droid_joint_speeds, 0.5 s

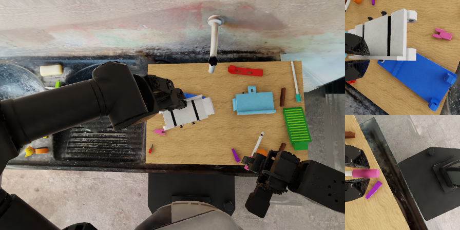R joints 95 -94 -76 -155 17 7 80, 199 -216 101, -4 3 -100, 44 90 1, 17. L joints 47 154 47 -109 -71 -38 11, 418 19 173, 7 -37 -93, 96 29 -4, 6. Camera 281 -5 890, 12 9 -99, 1 -100 -9

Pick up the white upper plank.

[-0.12, -0.44, 0.12, 0.48, -0.12, 0.08, -0.12, 1.00, 0.00, 0.00, 0.00, 0.00, 0.00, 0.00, 0.00, 1.00]
